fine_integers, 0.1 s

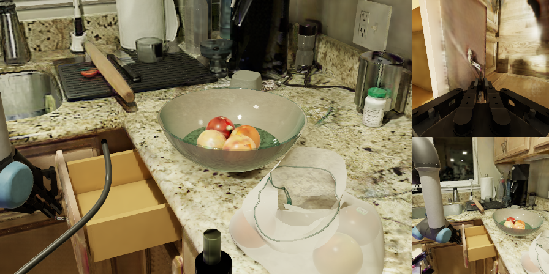R 364 285 -117, 48 -15 -86, -82 26 -51, 8. Camera 80 -570 488, 57 68 -46, 77 -64 0
36360,28521,-11669,-16329,22285,-6022,844

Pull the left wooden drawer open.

33961,29285,-11762,-16461,22311,-5928,0
